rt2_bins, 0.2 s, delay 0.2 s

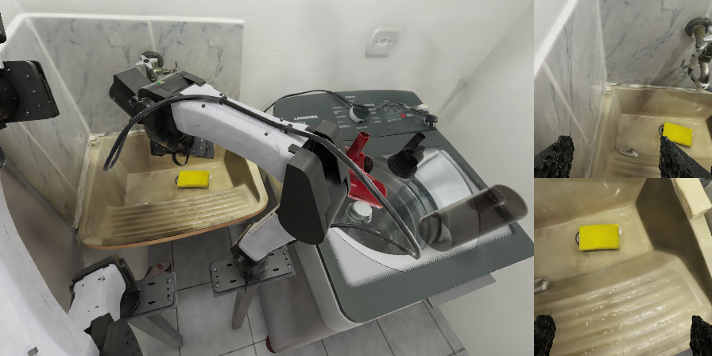R 258 -37 390, 55 -20 -81, -28 -96 5, 85. L 209 181 581, 88 8 -47, 9 -100 0, 54. Camera -185 -32 820, 57 -29 -77, -29 -95 14

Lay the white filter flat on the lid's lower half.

0 134 142 116 132 137 134 21 128 128 128 128 128 128 106
